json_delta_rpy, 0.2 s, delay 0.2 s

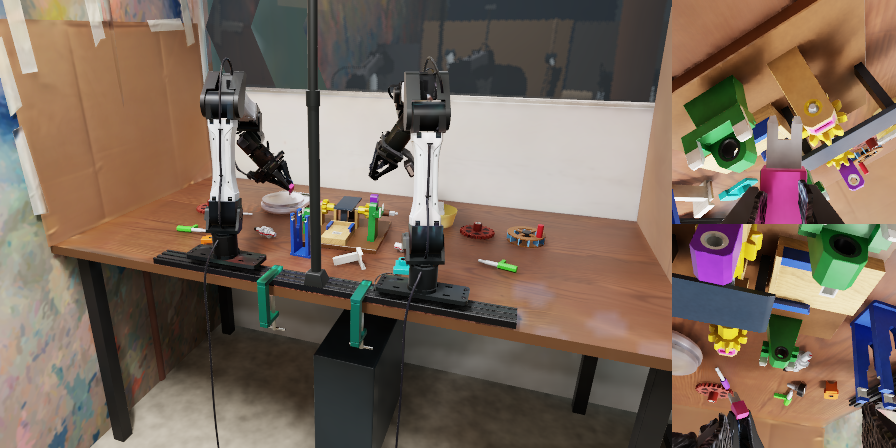R 321 -43 210, -5 54 -84, -95 -28 -12, 49. L 325 227 141, 18 -64 -74, 87 -26 42, 17. Camera -982 -405 575, 88 32 -36, 34 -94 0

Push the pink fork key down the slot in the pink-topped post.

{"right": {"position": {"x": -33.3, "y": 34.6, "z": -12.5}, "rotation": {"roll": -7.5, "pitch": -3.2, "yaw": 13.2}, "grip": 0.77}, "left": {"position": {"x": 7.0, "y": -20.3, "z": -9.9}, "rotation": {"roll": -5.0, "pitch": 8.8, "yaw": 1.6}, "grip": 0.00}}
